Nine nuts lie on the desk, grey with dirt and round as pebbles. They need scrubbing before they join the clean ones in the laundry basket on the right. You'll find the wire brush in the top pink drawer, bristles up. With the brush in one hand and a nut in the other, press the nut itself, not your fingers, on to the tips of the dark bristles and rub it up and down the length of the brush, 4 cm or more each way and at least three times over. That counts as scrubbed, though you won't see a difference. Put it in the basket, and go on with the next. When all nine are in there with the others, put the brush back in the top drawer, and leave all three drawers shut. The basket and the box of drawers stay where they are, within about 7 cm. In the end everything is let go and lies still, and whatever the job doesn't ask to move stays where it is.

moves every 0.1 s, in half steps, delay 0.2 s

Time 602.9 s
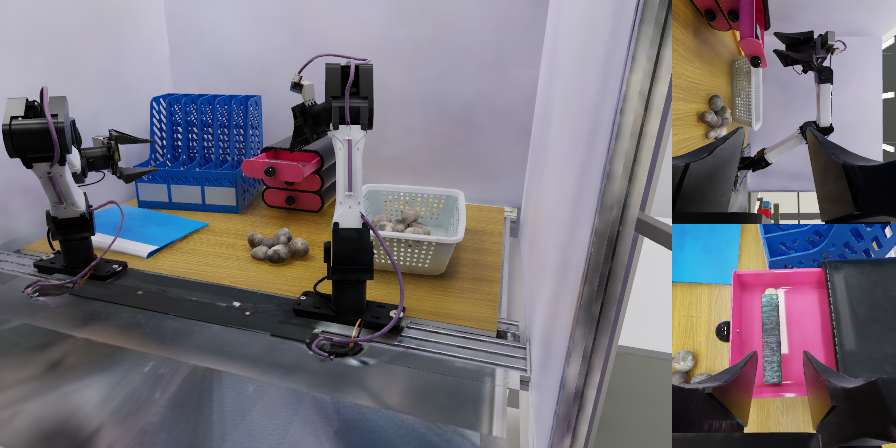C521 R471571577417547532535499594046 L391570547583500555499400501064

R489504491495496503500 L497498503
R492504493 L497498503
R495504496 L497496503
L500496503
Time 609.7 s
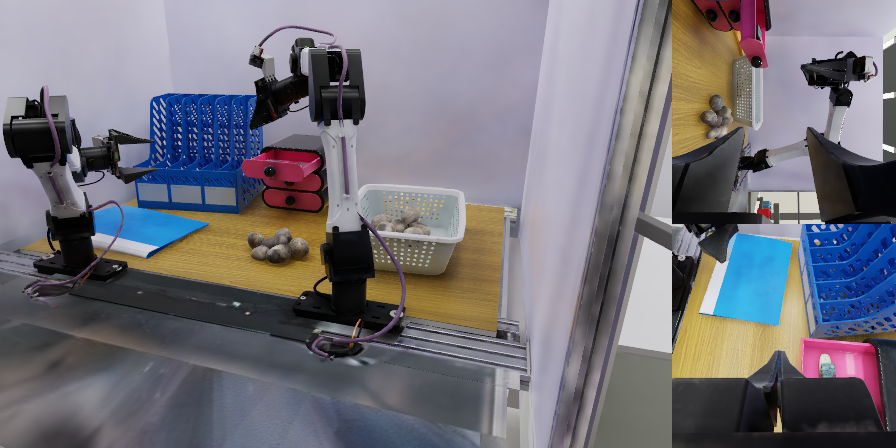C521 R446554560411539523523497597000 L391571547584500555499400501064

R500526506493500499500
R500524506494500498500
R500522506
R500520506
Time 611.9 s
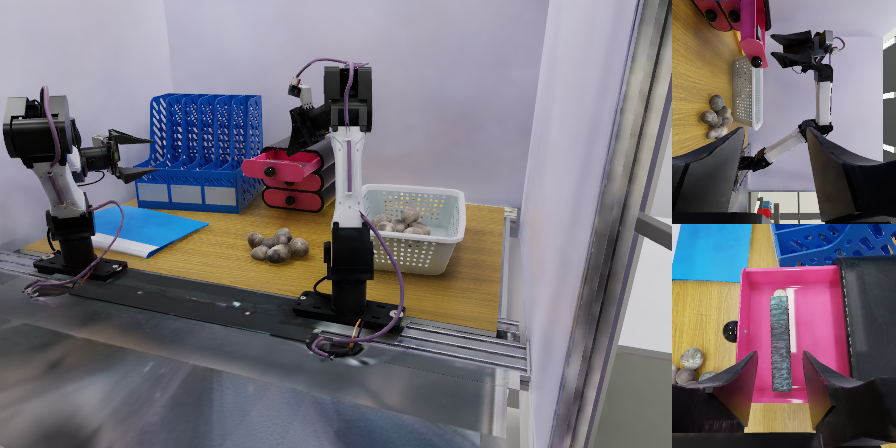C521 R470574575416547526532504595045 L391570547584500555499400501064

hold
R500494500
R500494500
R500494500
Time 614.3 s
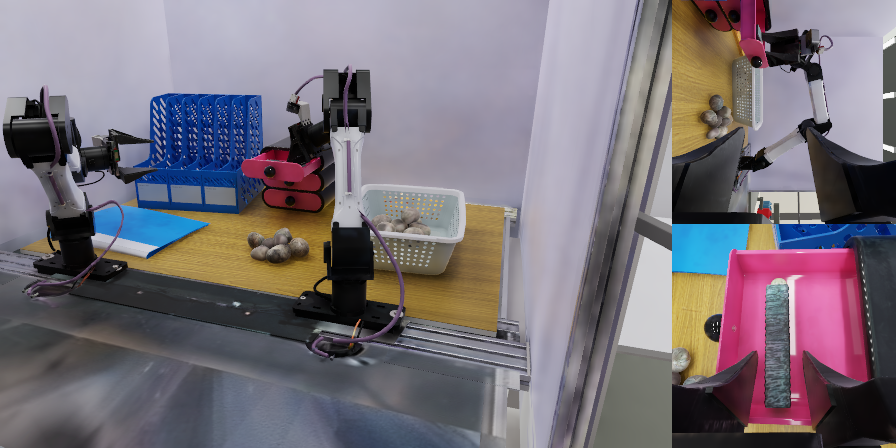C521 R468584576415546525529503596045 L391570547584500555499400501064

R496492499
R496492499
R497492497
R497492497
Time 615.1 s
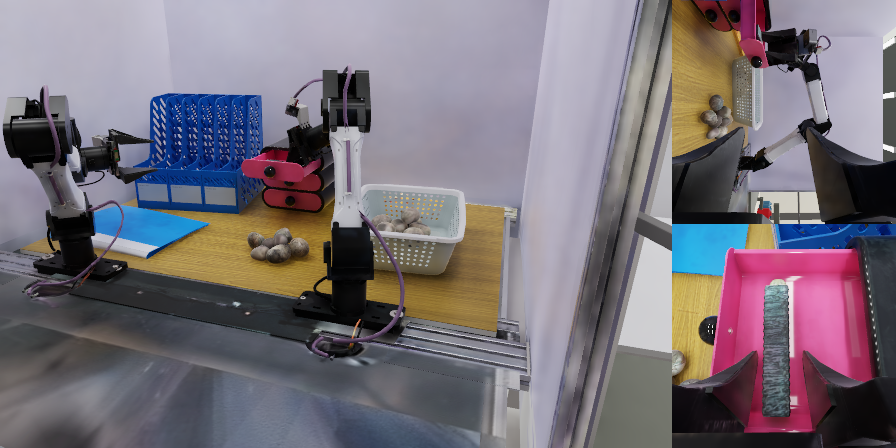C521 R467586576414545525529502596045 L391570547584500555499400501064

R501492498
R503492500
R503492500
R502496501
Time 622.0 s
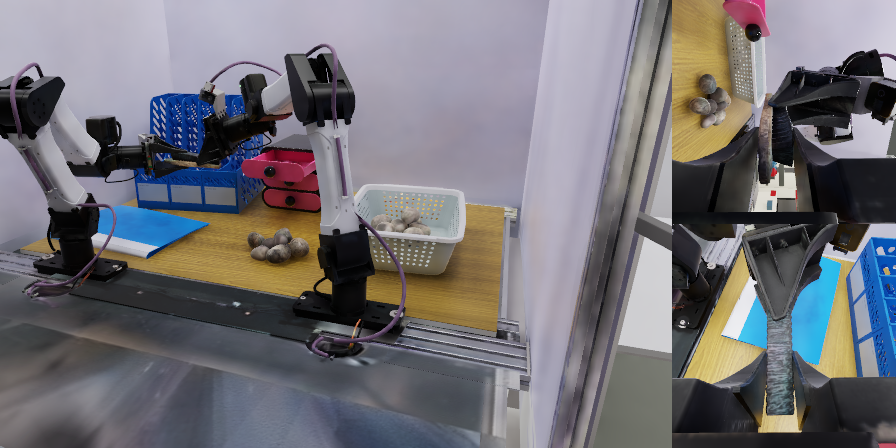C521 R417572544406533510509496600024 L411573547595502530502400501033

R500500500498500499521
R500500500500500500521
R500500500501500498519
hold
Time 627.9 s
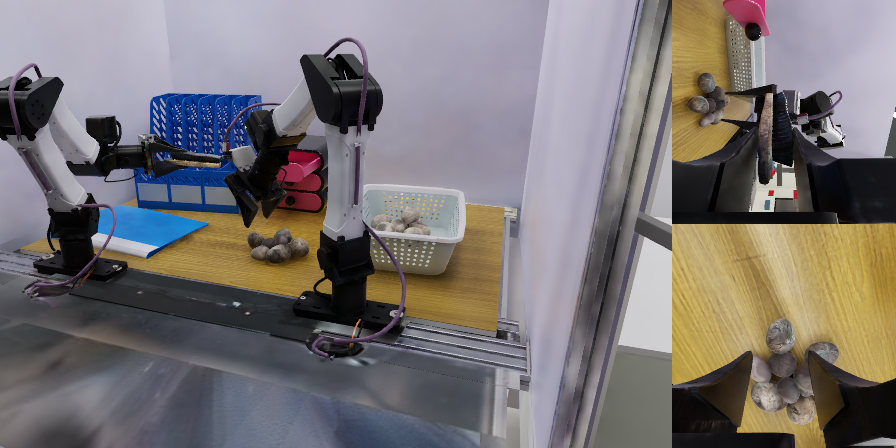C521 R451606527456581539561494579057 L411572547595503530502400502033

R492556509487502491500
R497536503490502494500
R497526503494502495500
R499518502495502496500
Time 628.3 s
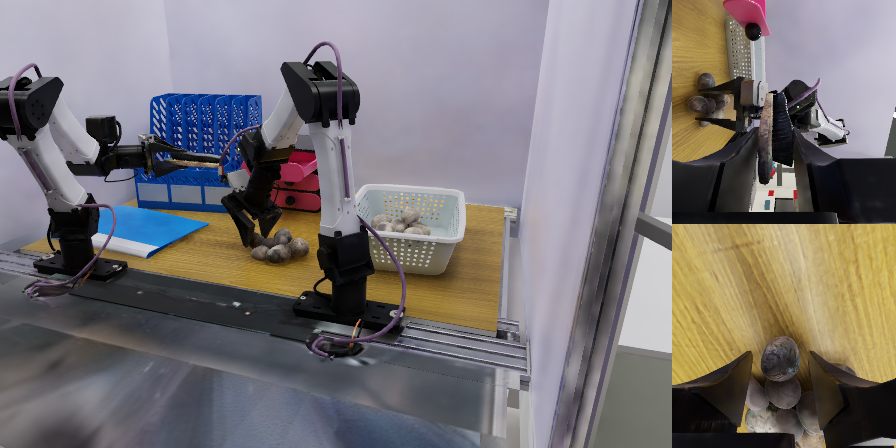C521 R450618528462588530560499580057 L411572547595503530502400502033

R504516498495502496500
R504510498
R504506498
R504504498
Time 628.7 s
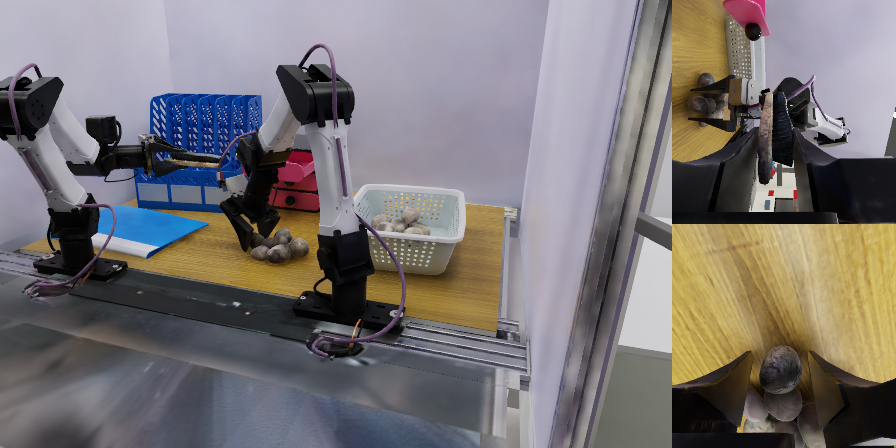C521 R449621529463589528560500580057 L411572547595503530502400502033

R505504497
R505504497
R505504497
R505504497
R505504497
R505504497
R504502498
R504502498
hold
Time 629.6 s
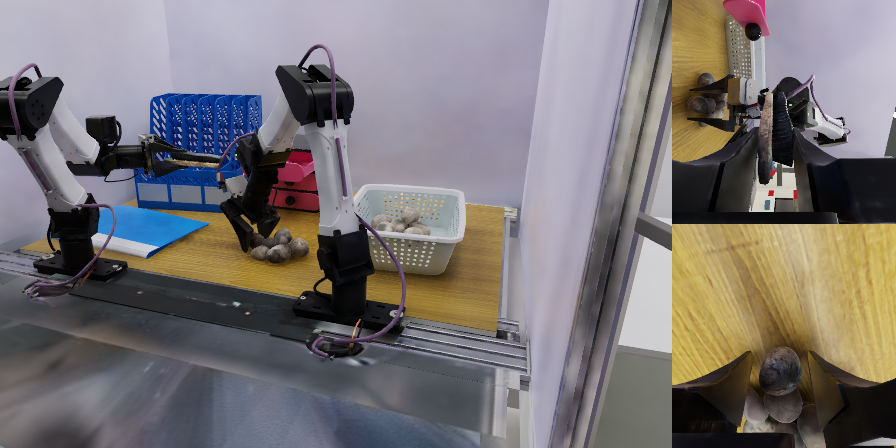C521 R449621529463589527560500580057 L411572547595503530502400502033

hold
hold
hold
R502502501500500500460
R502504501500500500460
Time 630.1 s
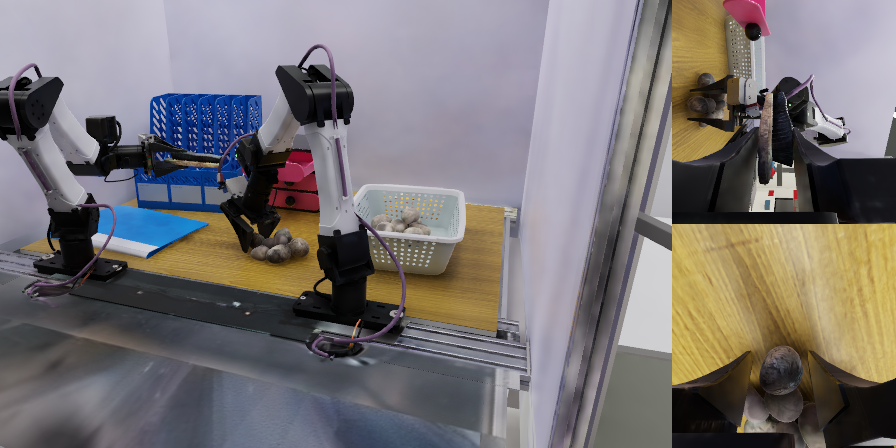C521 R449622528464589527560500580057 L411572547595503530502400502033

R500504500500500500460
R501504498499500502464
R490466494503490518464
R479428490508480536464
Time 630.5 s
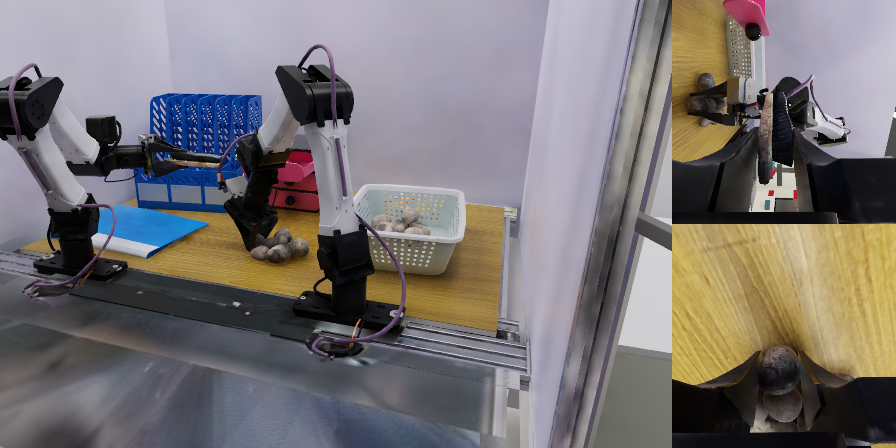C521 R449622529464589527560500580036 L411572547595503530502400502033

R472374489515470559490
R473322495526466573490
R467290514535464584490
R462284520540462588490
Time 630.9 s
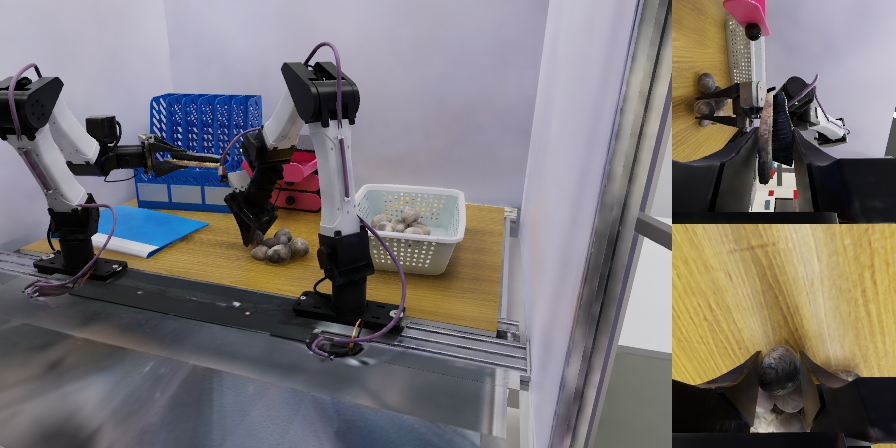C521 R448615527452584526556507583036 L411572547595503530502400502033

R456294526541460587490
R455294533541458587490
R456278544547460586490
R461258548554462587490
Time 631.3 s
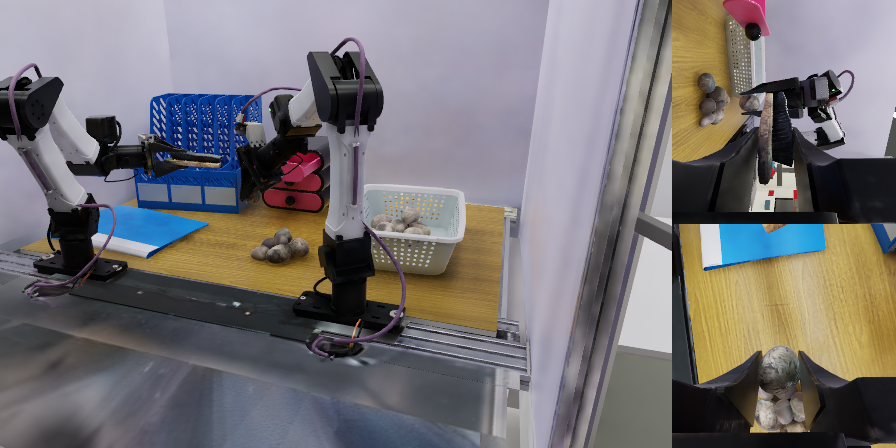C521 R446591531426560531546512588036 L411572547595503530502400502033

R449280546555468580490
R439314540550472570490
R415394527536478550490
R402454521525486532490
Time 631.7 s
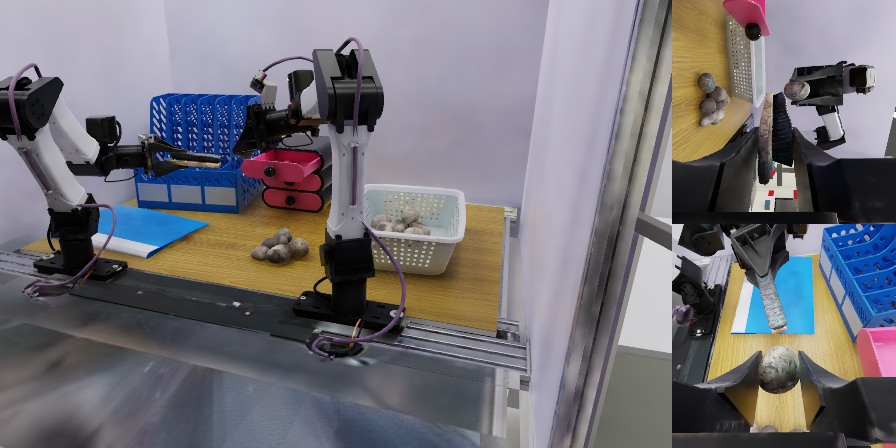C521 R441561542406517529531509595036 L411572547595503530502400502033

R397484503518488521490
R402488499518492516490
R434480506517496514490
R455476509516498512490
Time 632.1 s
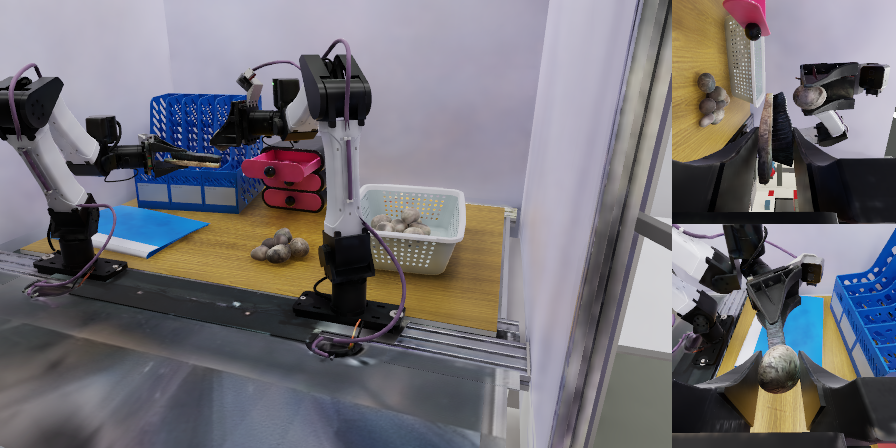C521 R426560544402503521521508597036 L411572547595503530502400502033

R476470509515500510490
R488468508515502508490
R493468505513502506490
R496470505513502506490
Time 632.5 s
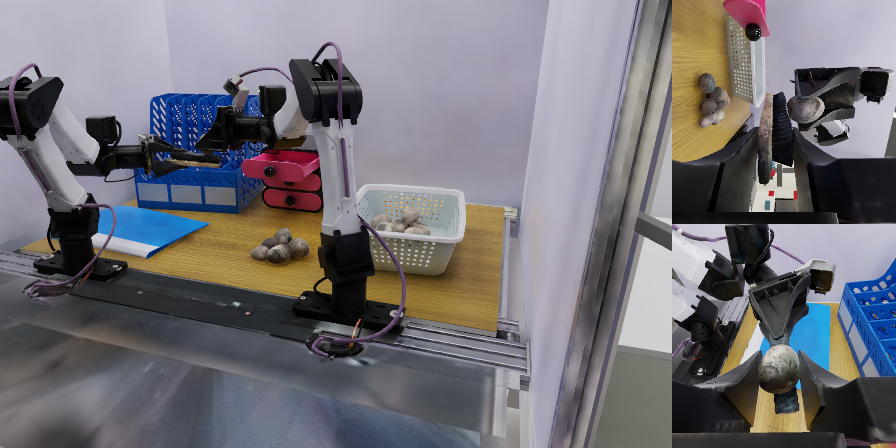C521 R419562544402500519519508598036 L411572547595503530502400502033

R496470505513502506490
R497470503513502506490
R497472503512500505490
R499480502507500504490
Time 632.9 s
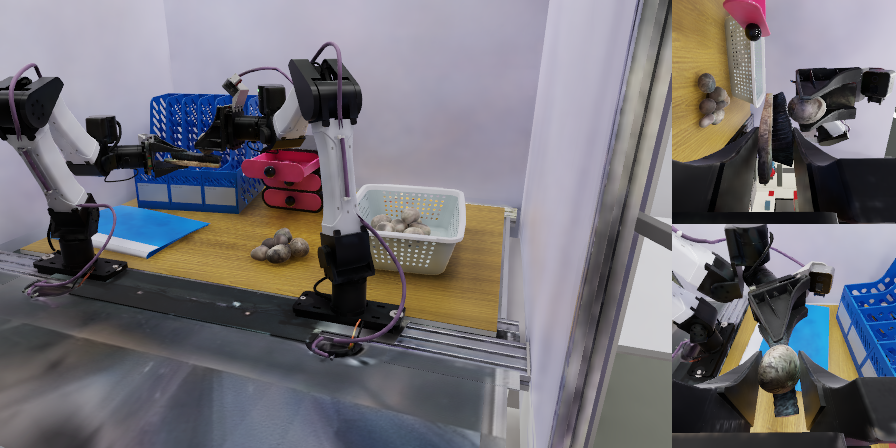C521 R419561544402499519519507598036 L411572547595503530502400502033

R500486500
R500494497
hold
hold
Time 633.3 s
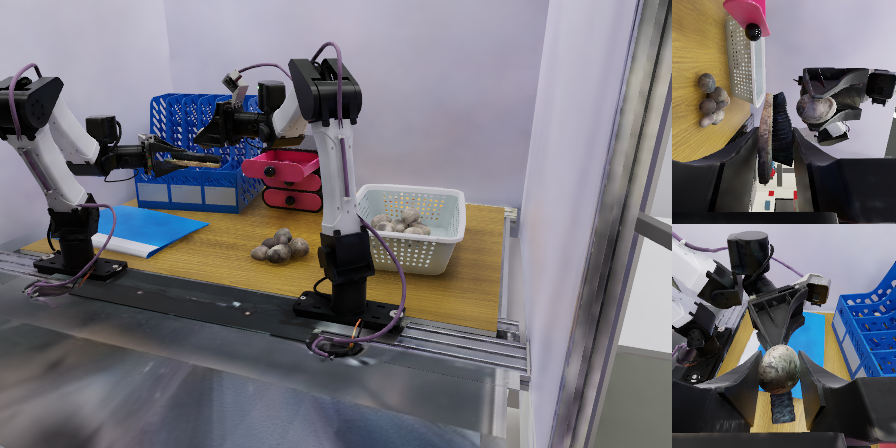C521 R418558545402496519519503598036 L411572547595503530502400502033

hold
R490514499497498497490
R479530500494496498490
R469542499491494495490
R465558504490494494490
R472560505488496492490
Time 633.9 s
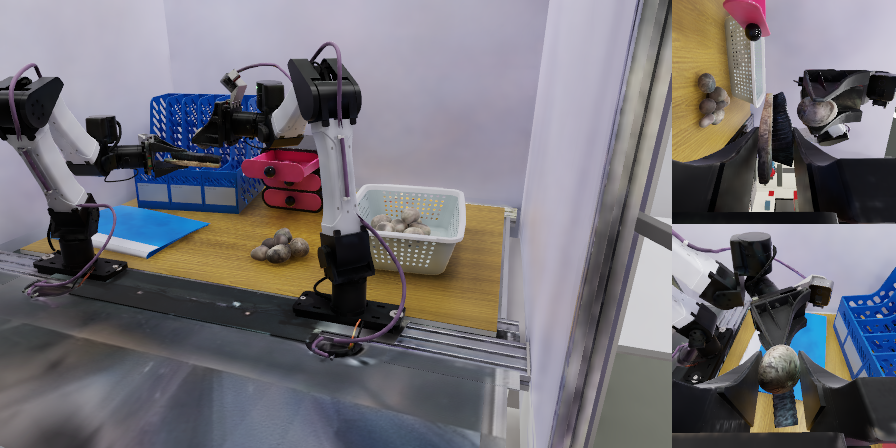C521 R417558544402496518518503598036 L411572547595503530502400502033

R482554505490496494490
R514552496485502492490
R542556489484506491490
R567562487479512490490 L501498496
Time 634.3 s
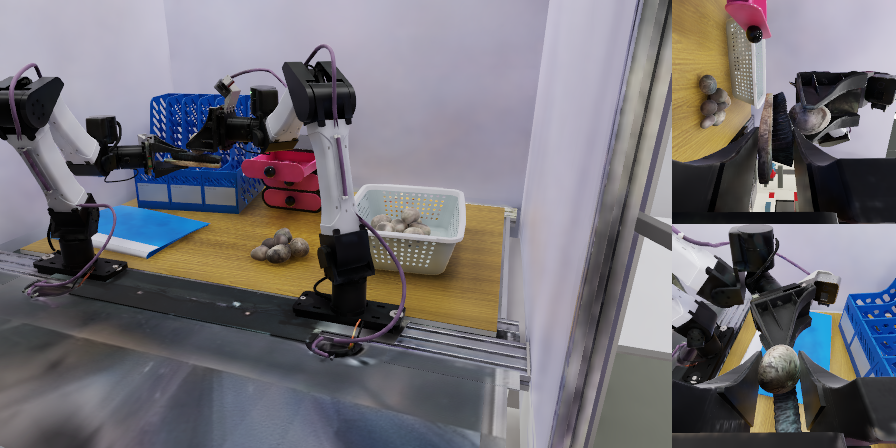C521 R414562545401497516516504599036 L411573547595503531503400502032

R585566482476516487490
R594568492474518488490 L497498503
R589568498474518488490 L497496503
R536554502479506490490 L496496505
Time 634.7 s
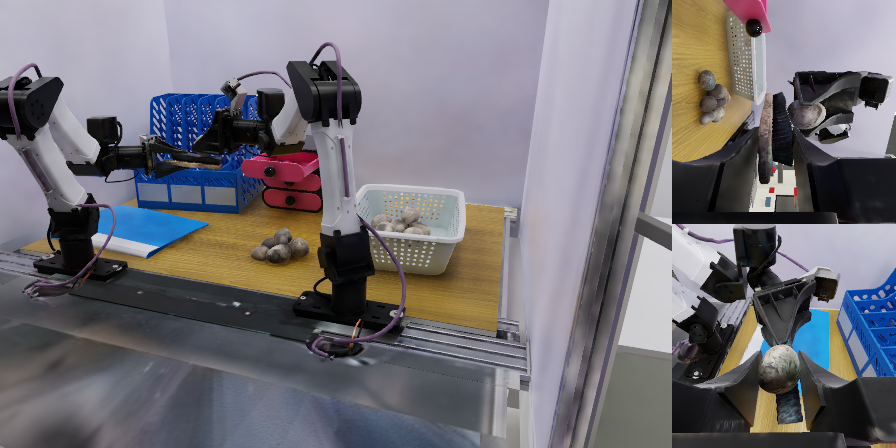C521 R420562542402497520520504598036 L411573546596503529503400502033

R486540501484496491490 L497496503
R459536499485490492490 L497498503
R452534503487488494490
R449534498490488494490
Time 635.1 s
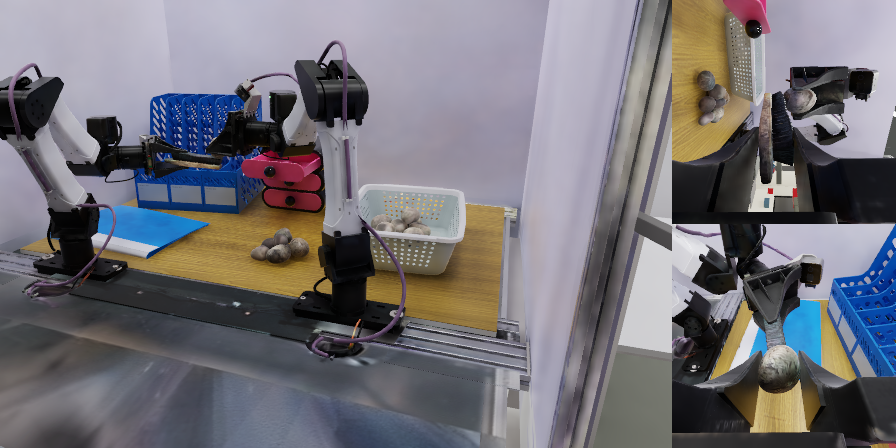C521 R425563544403498525524506597036 L411573547596503529502400503033

R453536496490488494490
R451536495490488494490 L503500497
R453536496491488495490 L503500497
R454536497491488495490 L503500497
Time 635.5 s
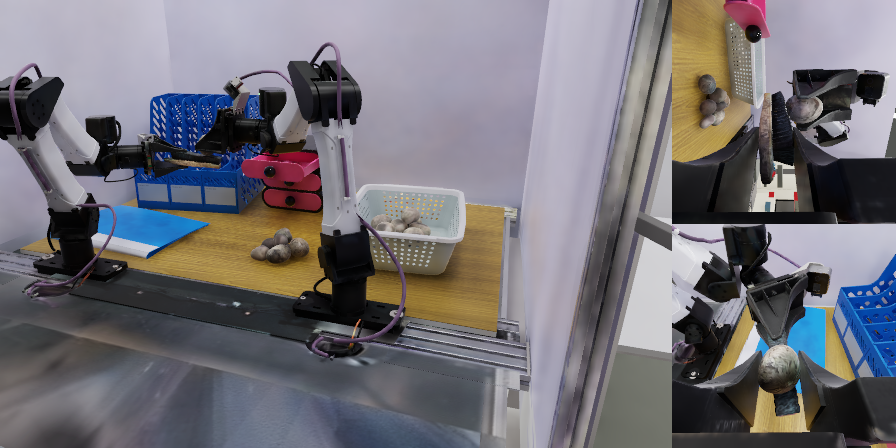C521 R418562545402497520520505598036 L410572547595503531502400502033

R456536499491490495490
R502546491485498492490
R550558485481506489490
R581564483476512487490
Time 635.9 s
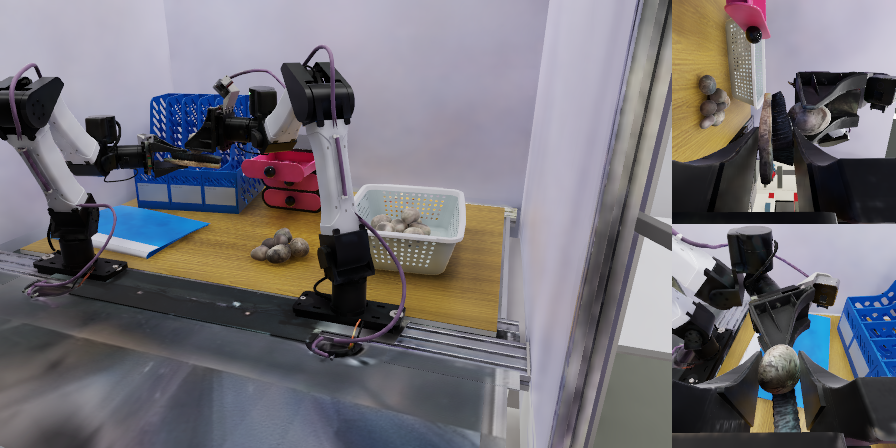C521 R412561545401496516516503599036 L410572547595503531503400502033

R597568481473516485490
R599568493472518486490 L497498503
R587568494474516488490 L497498503
R532552496479504490490 L497498503
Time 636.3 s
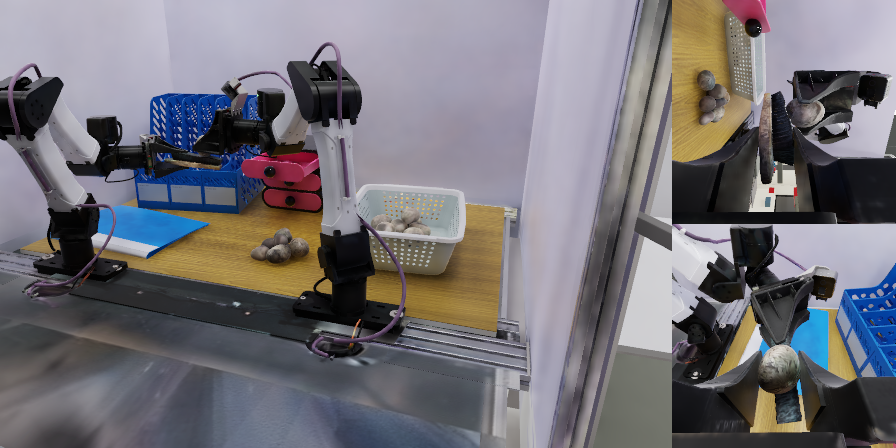C521 R418562543402496519519504598036 L411573546596503529503400502033

R484540497485494492490 L497498503
R459534499487488494490
R451532502490488494490
R449534495490486494490
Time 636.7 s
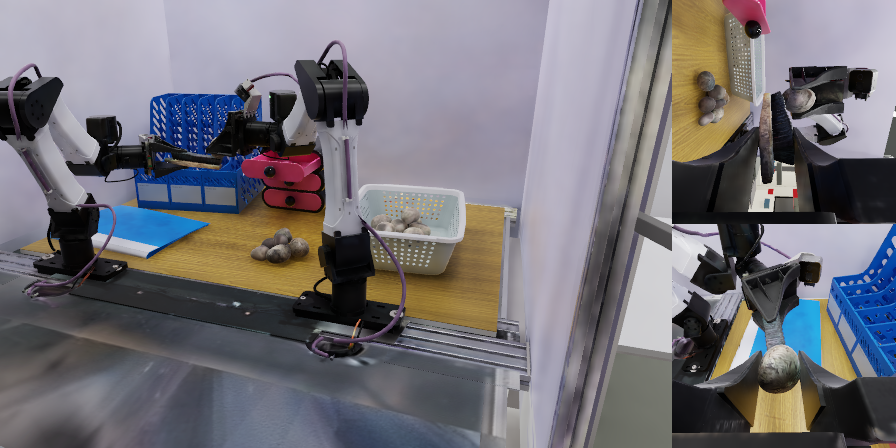C521 R425564544403498525525506597036 L411572547595503530502400502033

R450536493490486494490 L503502497
R451536495490486494490 L503502497
R453536496491488495490 L503502497
R454536495491488495490 L503502497
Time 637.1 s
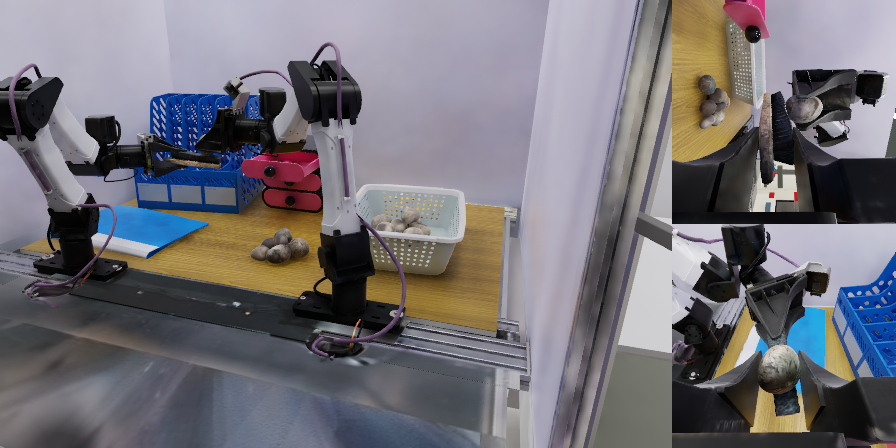C521 R418562545402497520520505598036 L410572547595503531502400501033

R456536493491488495490
R502548489487496491490
R550560485481506489490
R581566483476512487490
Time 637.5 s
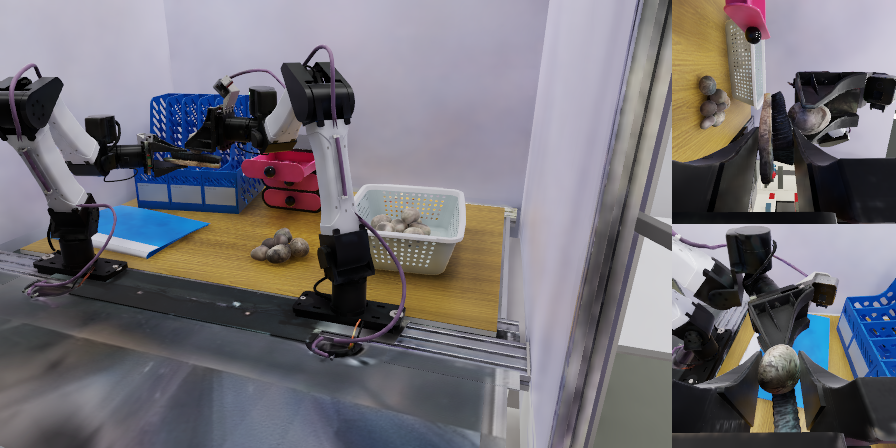C521 R412561545401496517516503599036 L410572547595503532502400501033

R597570481475514486490
R599570493472516486490 L495500506
R587568494474516488490 L495500506
R532554494479504490490 L496500505
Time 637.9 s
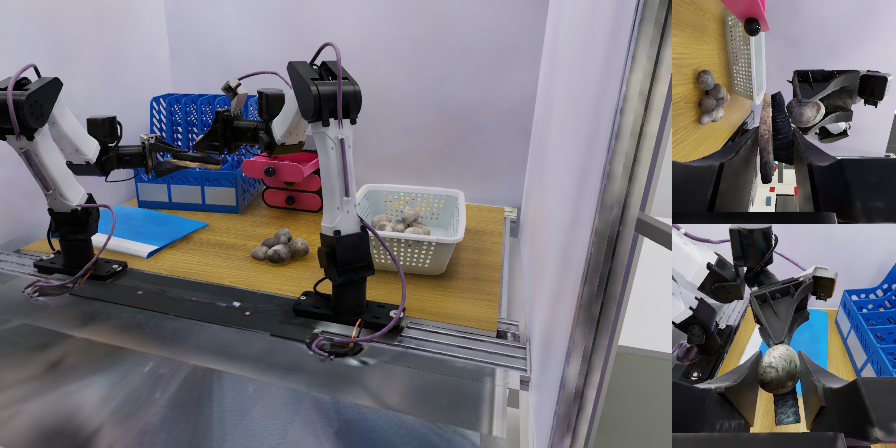C521 R420563543402497521521504598036 L411572546596503528503400502033

R486540495484494491490 L499500504
R459534496487488494490
R451532502488486492490
R447534496490486494490
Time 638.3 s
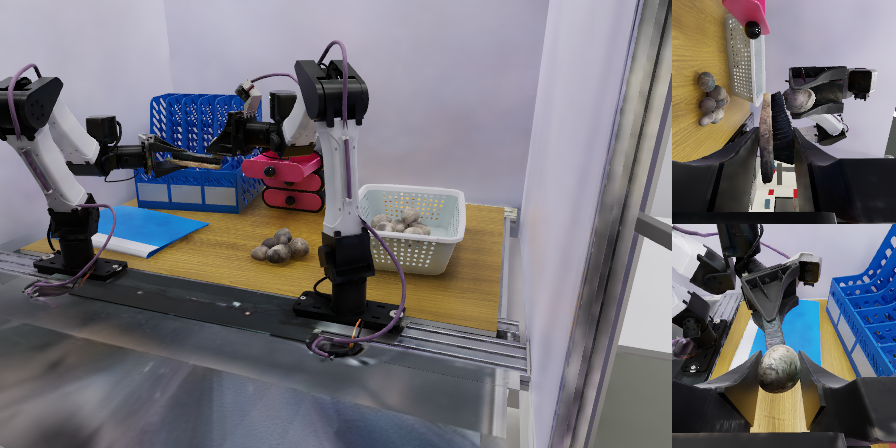C521 R426564544403498526526506596036 L411572546595503530502400502033

R450536493490486494490
R453536493490486494490 L503502497
R454536495491486495490 L503502497
R454536495491488495490
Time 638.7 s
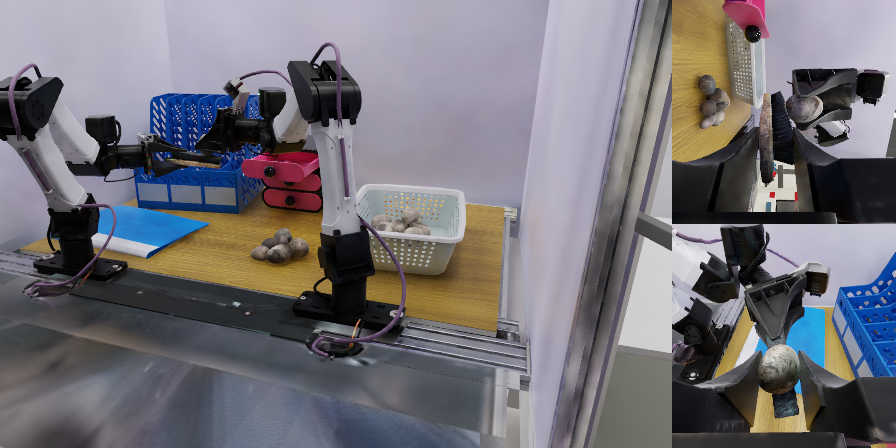C521 R418562545402497521520505598036 L411572547595503531502400501033

R456536493491488495490
R475540492490492494490
R497544495488496492490
R505546494487498491490
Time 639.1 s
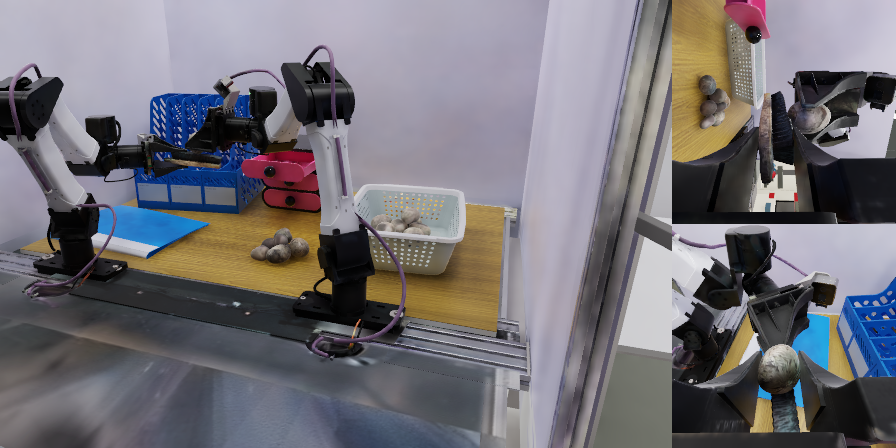C521 R412561545401496517517503599036 L410572547595503531503400502033

R505546494487498491490
R505546494487496491490
R505546494487496491490
R505546494487498491490
R504544495487498491490
R502544494487498491490
R504542495487498491490
R502540494488498492490
R501538493488498492490
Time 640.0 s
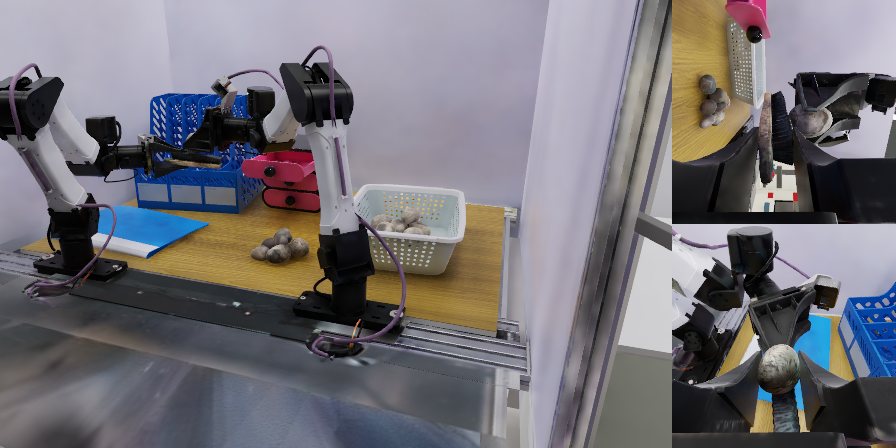C521 R412562545401496516516503599036 L410573547595503531503400503033

R501534493490496494490 L498496499
R501532493490496494490 L498494499
R502532494488498495490 L498494499
R511510494494500498490 L500494500
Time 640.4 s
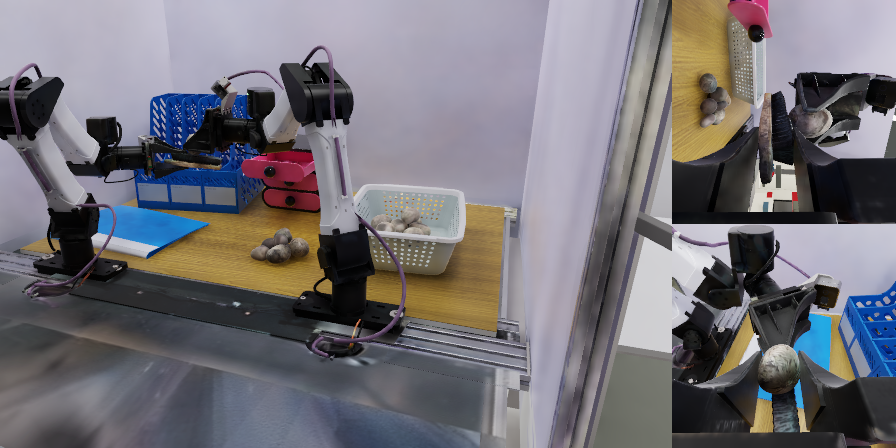C521 R412562545401497516516503599036 L411573547595504531503400503033

R522486493498502499490 L500494500
R545474491500506500490 L500494500
R569462491502512501490 L499494502
R590468497500518500490 L496496505
R601470503500522500490 L495498509
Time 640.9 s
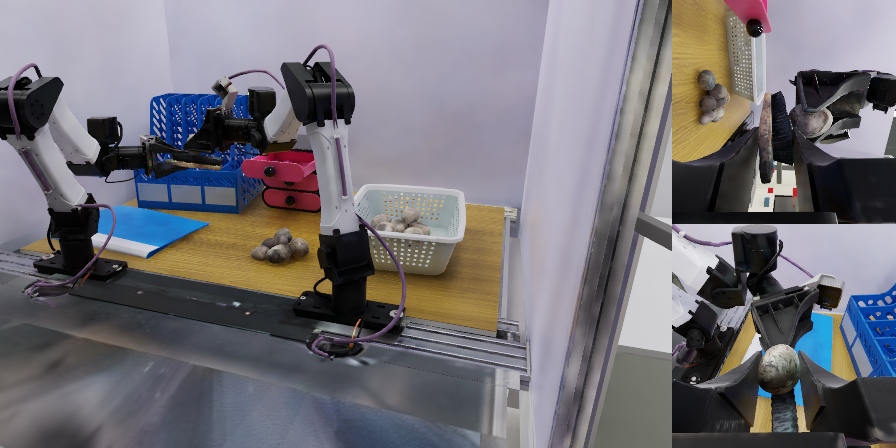C521 R413562543401497516516504599036 L411573546596503528503400503033

R612444502504526501490 L495502509
R622416500508530499490 L496504507
R645440483493538486490 L498506506
R663466465479542476490 L500508503
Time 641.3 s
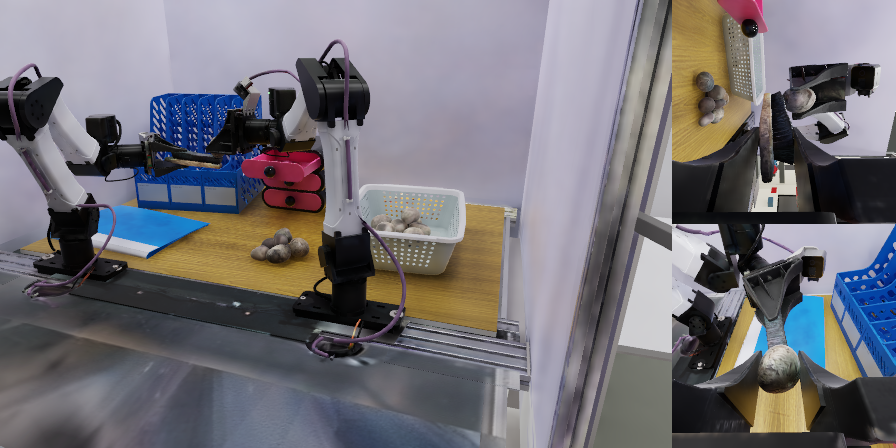C521 R428564543404503526526510596036 L411572546596502529502400500033

R672496449467546468490 L500510503
R674522447459548464490 L500510503
R671538450456548462490 L502510501
R668542450456546459490 L502510501
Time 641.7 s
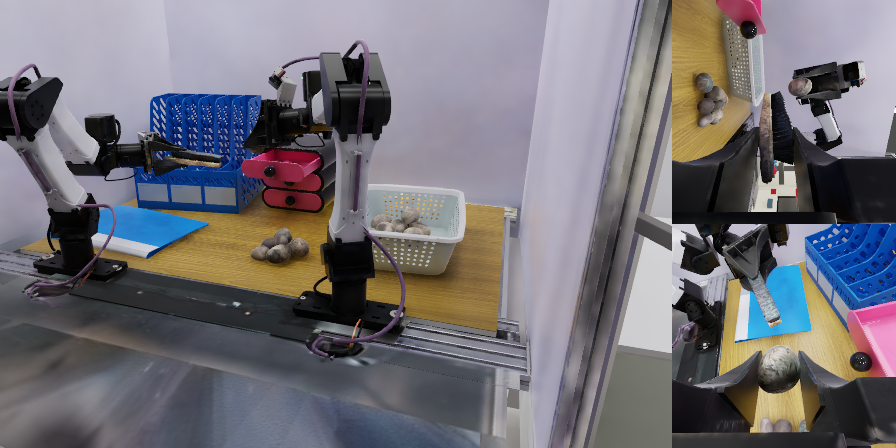C521 R453561538412519544547520586036 L411571546596502529502400500033

R670532455457546457490 L502508501
R672512462464546456490 L500506500
R675502467470546452490 L501504498
R677506471468546451490
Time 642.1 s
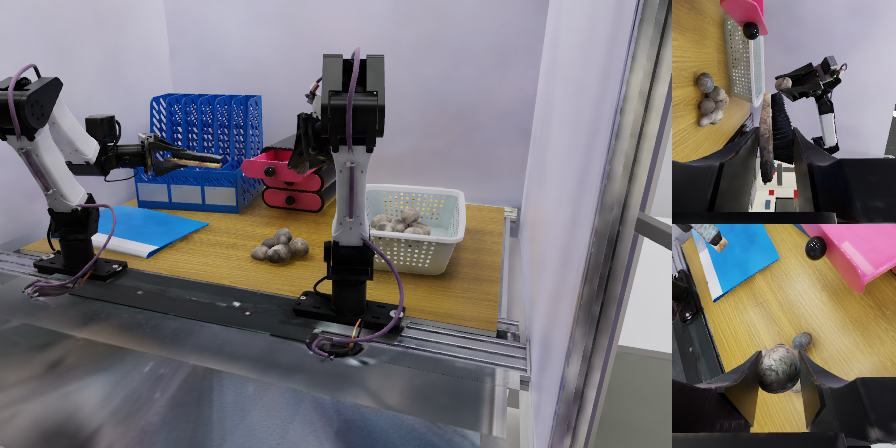C521 R480573530431549552571533562036 L411572547595503530502400502033

R680514477467546450490
R686520482465548448490
R688530492468550448490
R692532503474552445490
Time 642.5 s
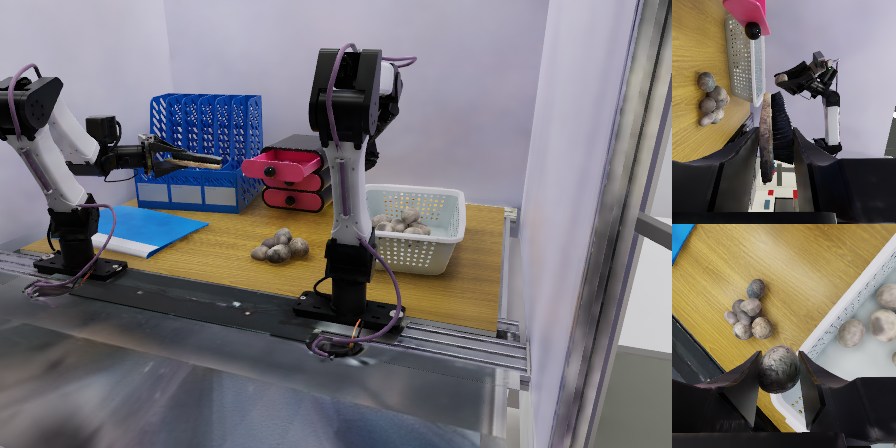C521 R502576524452570553587530538036 L411572547595503530502400502033

R664552519484546449490
R638568533494542452490
R595588543503534457490
R567606545506532466490
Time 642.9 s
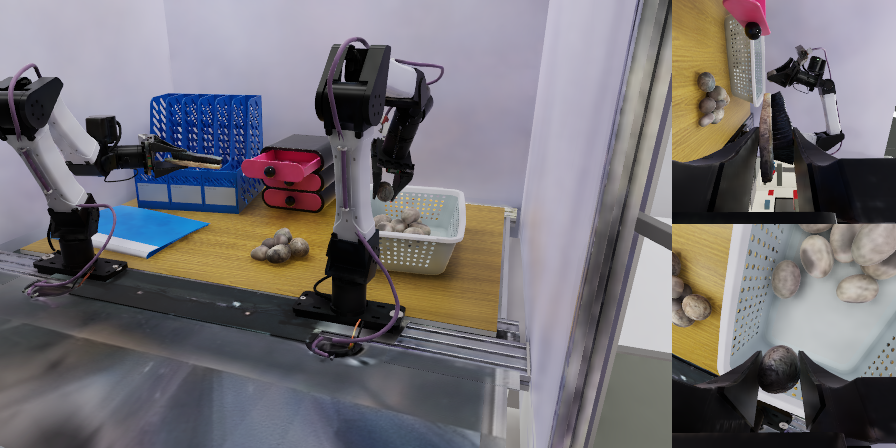C521 R528589519481590539598517508036 L411572547595503530502400502033

R546602545508526470490
R536590550511522472490
R529560549514516478490
R524538545514512481490
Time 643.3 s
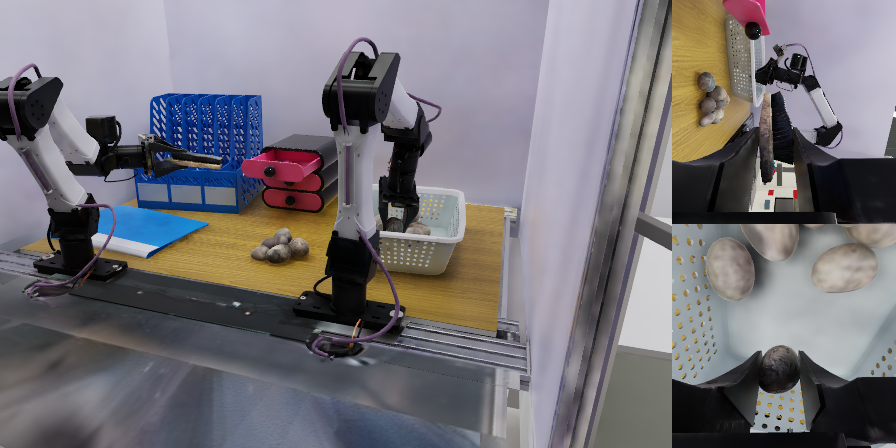C521 R533608516493595529600509496036 L411572547595503530502400502033

R527508548517510483490
R527490551522508484490
R527482551520506486490
R527480548520506486490
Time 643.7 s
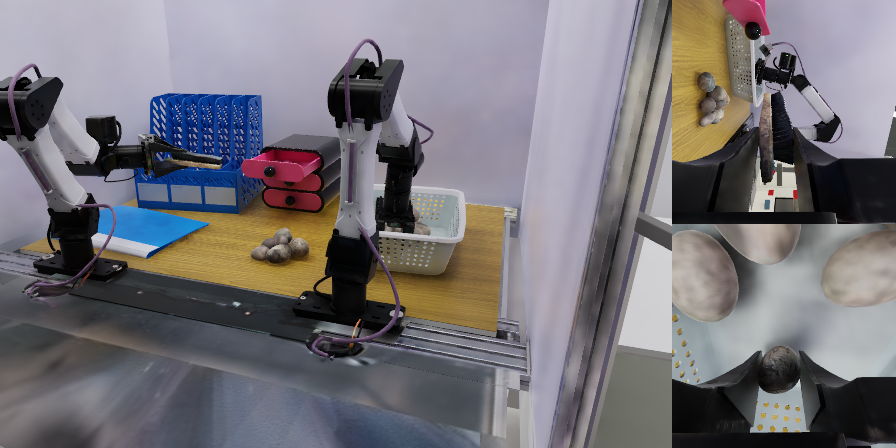C521 R532620515496597524600506492036 L411572547595503530502400502033

R526480546519504487490
R524480545519504487490
R521480543518504489490
R518480537516502490490
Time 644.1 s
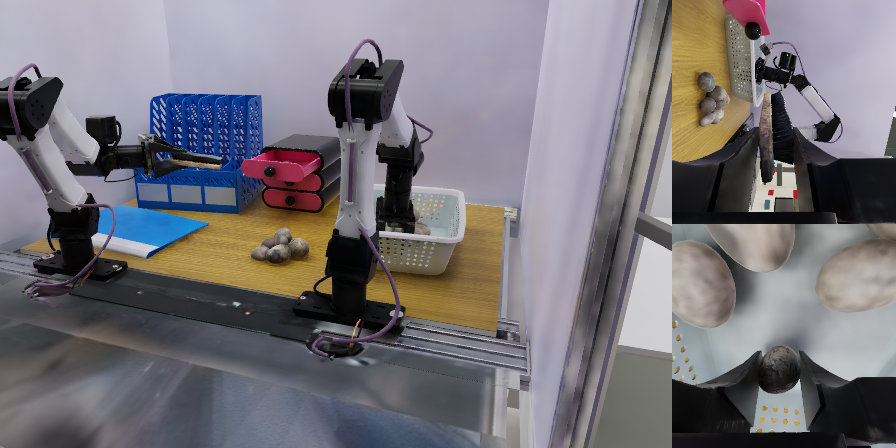C521 R533620516498597525600504491036 L411572547595503530502400502033

R515482529514502493490
R511484521510500495490
R508484515507500498490
R505486510
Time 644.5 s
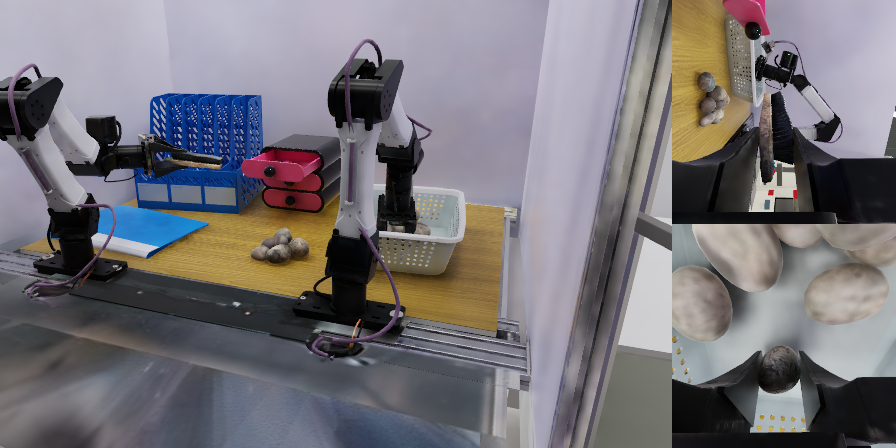C521 R534619519502596530600501490036 L411572547595503530502400502033

R502490504
R500494500
R500496497
hold
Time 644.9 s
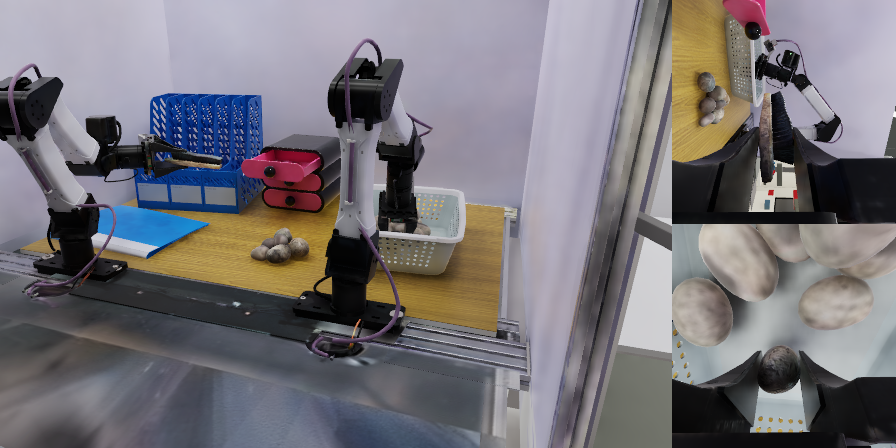C521 R536618521503595532600500490036 L411572547595503530502400502033

R498500496
R497500497
R497502497
R497502497
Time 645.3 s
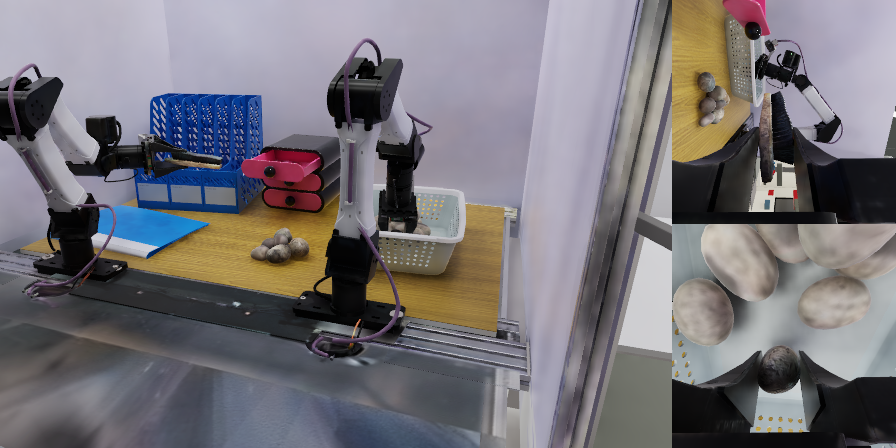C521 R536617521503594533600500490036 L411572547595503530502400502033

R498502496
R498502496
R498502496
R497502497
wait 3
R498502499500500500514
R498502499500500500514
R498502499500500500514
hold
